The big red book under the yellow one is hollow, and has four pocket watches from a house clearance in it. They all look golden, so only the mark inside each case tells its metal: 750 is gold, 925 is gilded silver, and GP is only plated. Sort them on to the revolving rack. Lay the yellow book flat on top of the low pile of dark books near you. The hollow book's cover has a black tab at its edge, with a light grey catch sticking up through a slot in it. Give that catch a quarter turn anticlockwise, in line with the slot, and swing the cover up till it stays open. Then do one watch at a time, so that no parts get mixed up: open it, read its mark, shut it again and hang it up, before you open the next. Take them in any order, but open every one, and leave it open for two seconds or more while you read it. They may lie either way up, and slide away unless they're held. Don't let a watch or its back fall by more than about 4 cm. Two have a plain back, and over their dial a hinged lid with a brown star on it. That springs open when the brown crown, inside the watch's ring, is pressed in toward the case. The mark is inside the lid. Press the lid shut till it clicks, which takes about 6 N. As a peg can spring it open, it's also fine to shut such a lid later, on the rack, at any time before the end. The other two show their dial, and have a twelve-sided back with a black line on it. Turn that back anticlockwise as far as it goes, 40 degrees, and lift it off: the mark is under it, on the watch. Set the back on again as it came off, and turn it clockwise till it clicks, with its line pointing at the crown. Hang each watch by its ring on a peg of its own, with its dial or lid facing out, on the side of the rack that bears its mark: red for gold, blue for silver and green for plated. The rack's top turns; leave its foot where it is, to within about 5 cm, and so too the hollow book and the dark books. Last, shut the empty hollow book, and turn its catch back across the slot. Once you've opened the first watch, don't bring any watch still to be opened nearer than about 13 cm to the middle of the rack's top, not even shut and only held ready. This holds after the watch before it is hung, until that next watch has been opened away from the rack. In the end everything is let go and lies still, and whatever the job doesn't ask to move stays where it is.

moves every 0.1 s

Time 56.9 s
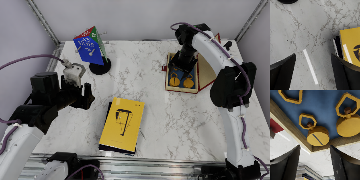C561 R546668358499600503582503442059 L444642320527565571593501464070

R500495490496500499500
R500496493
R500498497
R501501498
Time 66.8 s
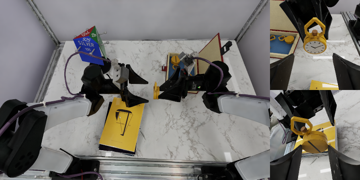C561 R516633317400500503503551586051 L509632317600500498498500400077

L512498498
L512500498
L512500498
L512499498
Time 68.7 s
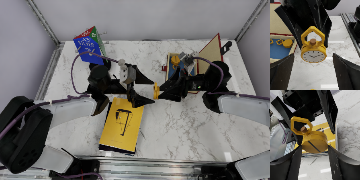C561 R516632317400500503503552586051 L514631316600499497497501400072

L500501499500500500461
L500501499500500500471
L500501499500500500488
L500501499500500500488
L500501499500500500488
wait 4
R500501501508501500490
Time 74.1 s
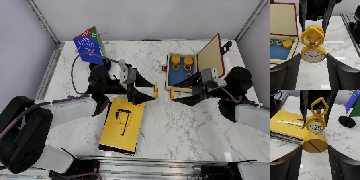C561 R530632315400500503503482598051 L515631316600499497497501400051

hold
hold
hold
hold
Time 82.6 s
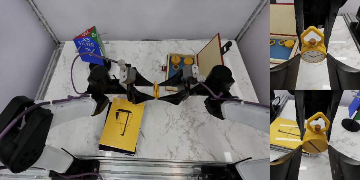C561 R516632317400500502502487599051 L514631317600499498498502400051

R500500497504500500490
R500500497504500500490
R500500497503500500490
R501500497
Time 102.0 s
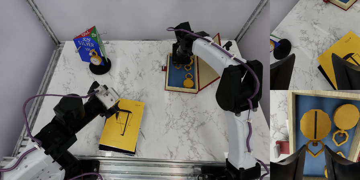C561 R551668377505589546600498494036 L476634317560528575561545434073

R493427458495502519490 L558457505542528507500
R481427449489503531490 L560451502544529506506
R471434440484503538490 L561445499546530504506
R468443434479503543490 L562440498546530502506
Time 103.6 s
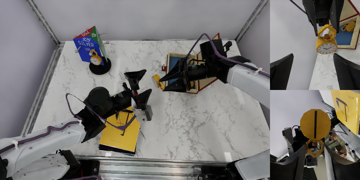C561 R519625320407537502532582453036 L510621321588500547523587456080

R496468496503496512490
R498475492502496509490 L500503500
R499478491502496507490 L500503500
R500481491502496506490 L500503500
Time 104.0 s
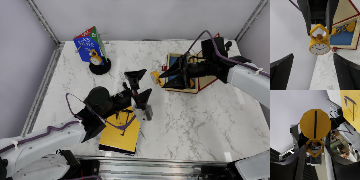C561 R518620321405530502526585454036 L510620321588500547524587457080

R500485492502497505490 L500503500
R500490494501498503490 L500503500
R500497497 L500503500
R500502499 L500503500
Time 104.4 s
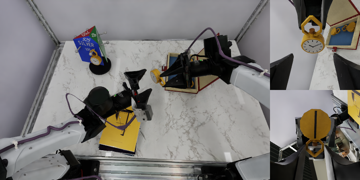C561 R518616319403526501523587457036 L510620321588500547524587457080

R500505500 L500503500
R500505501 L500503500
R500504501 L500503500
R500503501 L500503500
R500503501 L500502500
R500503501
R500503501
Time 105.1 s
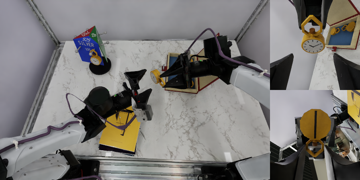C561 R518616319403526500523587456036 L510621321588500547523587456080

R500503501
R500503501
R500503501
R500503501
R500503501
R500503501
R500502501
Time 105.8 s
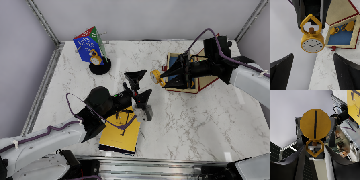C561 R518617319404526500524587456036 L510621321588501547523587456080

R500502501
hold
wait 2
L502498503499498499500
L503497506498497498500
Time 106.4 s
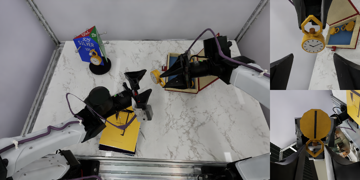C561 R518617319404527501524586456036 L510621322588501548523587456080

L507497507498498498500
L509499506
L507501503
L507500502
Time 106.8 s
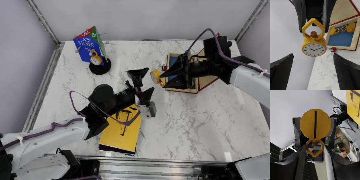C561 R518617319404527501524586456036 L512621323587501549524586454080

L507498502500500499500
L508497502
L508497502
L507498502500501499500
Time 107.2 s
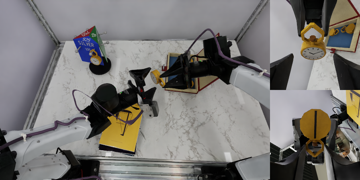C561 R518617319404527501524586456036 L514621324588502548524585454080

L506499502
L505499502
L503499501
L502497500
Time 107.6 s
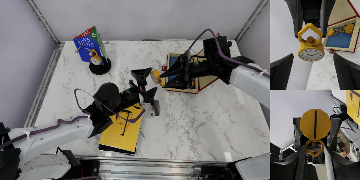C561 R518617319404527501524586456036 L515622324588503548523585453080

L502495500
L501495500
L502495500
L501495500
L501497500
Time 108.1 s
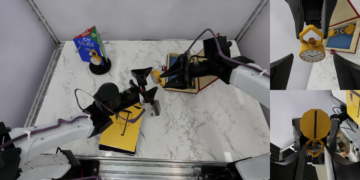C561 R518617319404527501524586456036 L515621324588502548524585453080

L500498500
hold
hold
hold
hold
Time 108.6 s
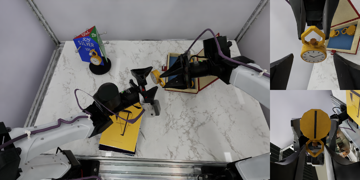C561 R518617319404527501524586456036 L515621324588501548525585454080

L500501500500500501460
L500501500500500501460
L500501500500500501469
L500500500500500500488
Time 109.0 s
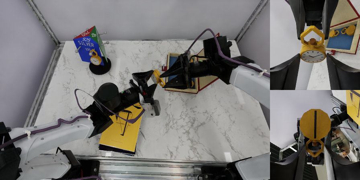C561 R518617319404527501524586456036 L515621324588501548524585454051

L500500500500500500488
L500500500500500500488
R500500500500500500522
R500500500500500500522
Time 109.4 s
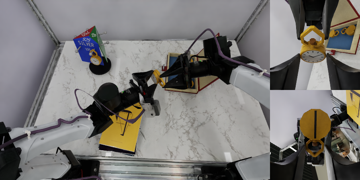C561 R518617319404527501524586456037 L515621324588501548524585454051

R500500500500500500519
hold
R513496509501500500500
R526492517502500501500
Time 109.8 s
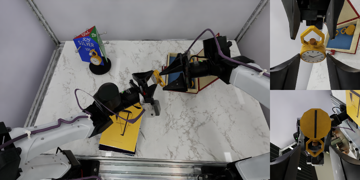C561 R519617320404527500524587456057 L515621324588501548524585453051

R531496518506499501500
R531502514511499502500
R520513498523495503506 L499506494487507498490
R511519490536493505506 L498513489473515496490
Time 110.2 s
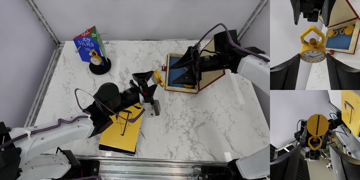C561 R528618326404527505524590464058 L515622324588502547524584452051

R506521487544492507508 L498518486462519493490
R505517487549492507500 L497516485458521490490
R504504491555492508507 L500507480459523487490
R503497493559492509505 L503503478461525485490
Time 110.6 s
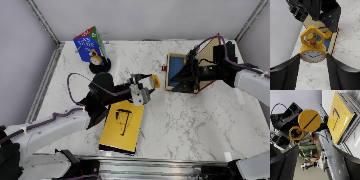C561 R528628321402521507521598504067 L514627323595509530520557421051

R504499493559492509507 L503505478461525486490
R504502493558492509500 L501506478461526487490
R505504495557493508507 L501508479461523488490
R505506495557493508505 L501510481460521488490
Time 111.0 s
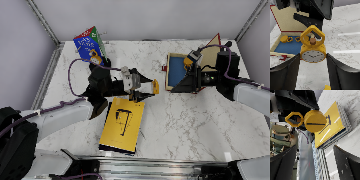C561 R529633318401511507513586549075 L514632320599506510508520402051

R500502494557493508507 L501505483471516492490
R496498494558492508500 L500499487483511494490
R482494497543494506500 L498490490494507496490
R471492500527497504500 L497488495500504496490
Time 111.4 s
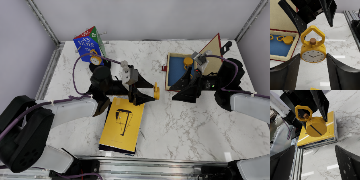C561 R527633317400502503503557582080 L515634317600502499499499400051

R474494500513499503500 L497492497500503498490
R484497503506502502500 L497494499
R496498508503505501500 L497496500
R500500509500506500500 L498497500
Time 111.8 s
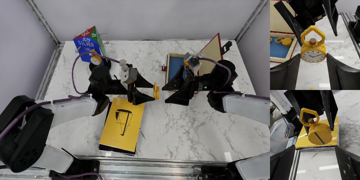C561 R522632315400500497498549587080 L515633316600500497497498400051

R501501507499505500500 L499498500
R501501507499505500500
R501501505499504500500
R501501504499503500500
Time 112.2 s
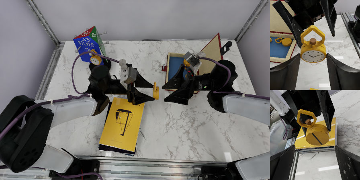C561 R521632316400500500500549587080 L514633316600500497497498400051

R501501502
hold
hold
R500501498
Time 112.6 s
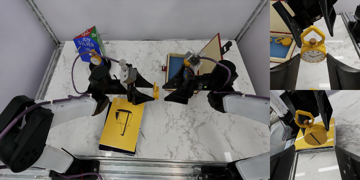C561 R522632317400500502502550587080 L514633316600500497497499400051

hold
hold
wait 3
R496499501500501500500
R492499502499503501500
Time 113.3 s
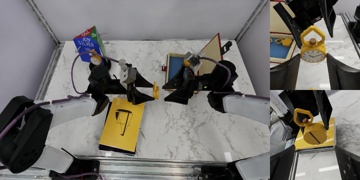C561 R522632317400500503503550587080 L514632316600500497497499400051

R490499502499503501500
R489500502499504501500
R490501501
R490500502500501500500
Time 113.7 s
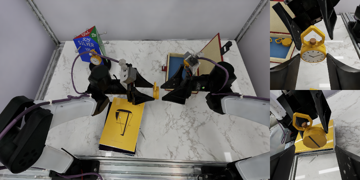C561 R520632317400499506505550586080 L514632316600500497497499400051

R491499503
R490500502
R490500501
R492500502
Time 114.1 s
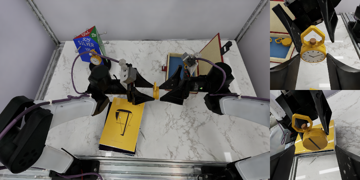C561 R518633317400500506505551586080 L514632316600500497497499400051

R494499502
R495499503
R496499503
R496499502
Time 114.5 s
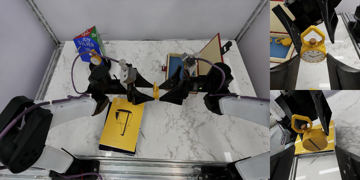C561 R517633317400500506505551586080 L514632316600500497497499400051

R496498502
R496498502
R497498502
R499497503
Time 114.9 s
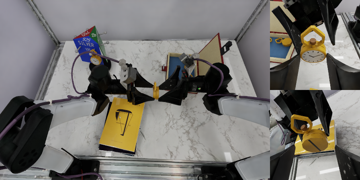C561 R517633317400500506505551586080 L514632316600500497497499400051

R499497503
R500497502
hold
hold
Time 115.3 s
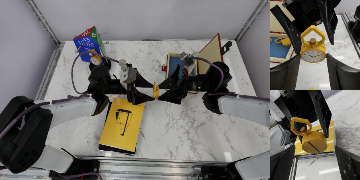C561 R516632317400500506505551586080 L514632316600500497497499400051

hold
hold
hold
R500499500500500500460
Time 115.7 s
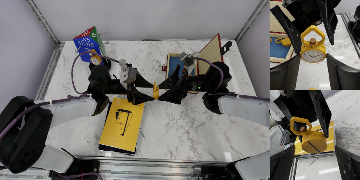C561 R516633317400500506505551586075 L514632316600500497497499400051

R500499500500500500460
R500499500500500500469
R500500500500500500489
R500499500500500500489
R500499500501499500489
R501502498504500500490
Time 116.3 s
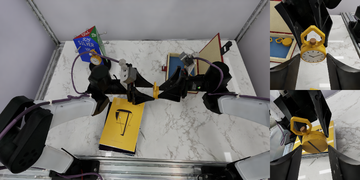C561 R516633317400500506505551586051 L514632316600500497497499400051

R501504496507500499490
R502507494510500498490
R502509492511500498490
R502506492518500499490
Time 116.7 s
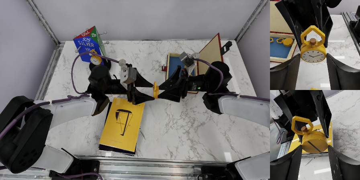C561 R516633318400500506505543590051 L514632317600500498498500400051

R502504492524500500490
R502504492527500500490
R502503492528500500490
R502503493528501499490
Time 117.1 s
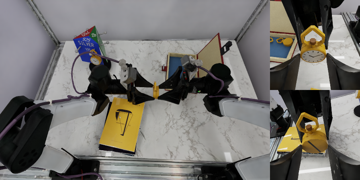C561 R516633317400499505505522597051 L514632317600500498498499400051

R502503493528501499490
R502503493528501500490
R502503493527501500490
R502504493527501500490
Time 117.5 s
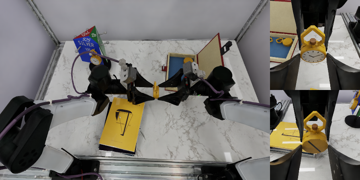C561 R516632316400498505505496600051 L514632316600500498498499400051

R502504493527501499490
R501502495519501500490
R500500498511501500490
R500499500504501500490
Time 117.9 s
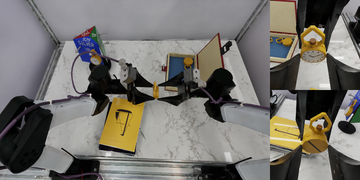C561 R516632316400498504504480598051 L514632317600500498498499400051

R503500499501500500490
R505502497
R507503495499500500490
R508504493
R508505491498499500490
R510505492
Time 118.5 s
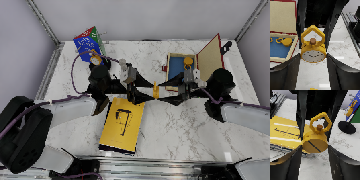C561 R516632316400498504504479598051 L514632316600500497497499400051

R512505492497500500490
R513503492497500500490
R514502491497499500490
R514502491497499500490
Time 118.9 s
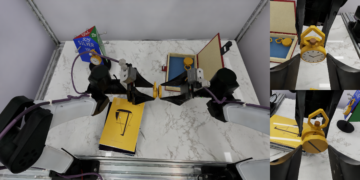C561 R519632317400498505505479598051 L514632316600500497497499400051

R513502489497498500490
R512503489497498500490
R512503489497498500490
R513503489497498500490
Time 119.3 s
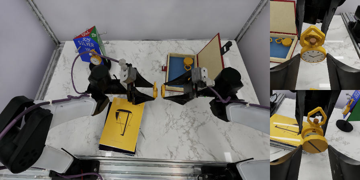C561 R522631317400498505505479598051 L514632316600500497497499400051

R512503490497498500490
R512503490497498500490
R512504490498498500490
R513504490498498500490
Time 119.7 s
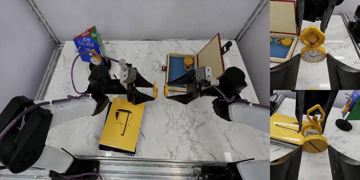C561 R525631317400498504505478598051 L514632316600500497497499400051

R512504490498498500490
R511504491497499500490
R511504492496499500490
R511505493496500500490
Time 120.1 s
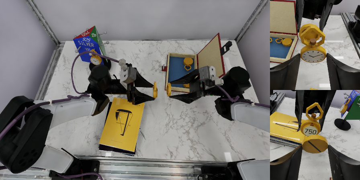C561 R528630318400498505505478597051 L514632316600500497497499400051

R508505492496500500490
R505506491496499500490
R503506490496499500490
R503506490496499500490
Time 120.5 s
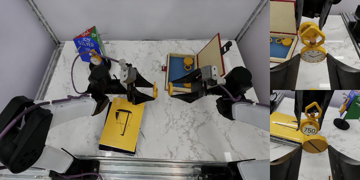C561 R529630318400497505506477597051 L514632316600500497497499400051

R503507490496499500490
R503507490496499500490
R503505492497499500490
R502501496
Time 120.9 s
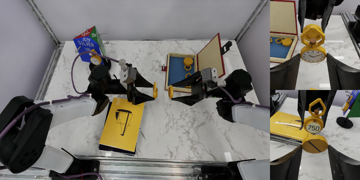C561 R529632316400498504505481598051 L514632316600500497497499400051

R501499498
hold
hold
hold
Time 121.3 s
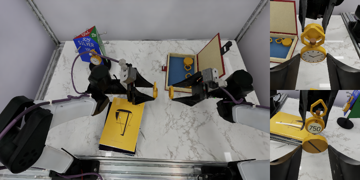C561 R530632315400497504504481598051 L514632316600500497497499400051

hold
hold
hold
hold
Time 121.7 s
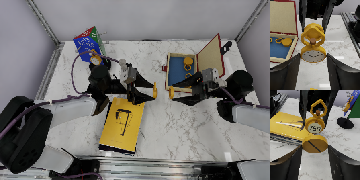C561 R530632315400497504504481598051 L514632316600500497497499400051

hold
hold
hold
hold
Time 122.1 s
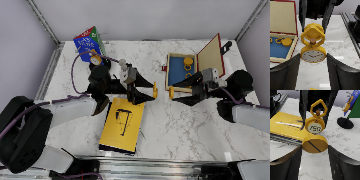C561 R530632315400497504504481598051 L514632316600500497497499400051

hold
hold
hold
hold
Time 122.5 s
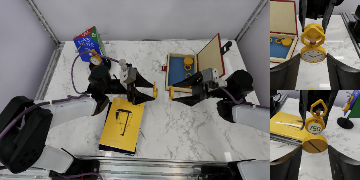C561 R530632315400497504504481598051 L514632316600500497497499400051

hold
hold
hold
hold
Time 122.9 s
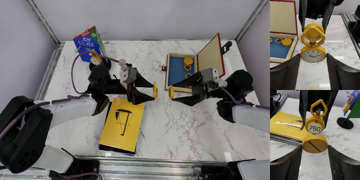C561 R530632315400497504504481598051 L514632316600500497497499400051

hold
hold
hold
hold
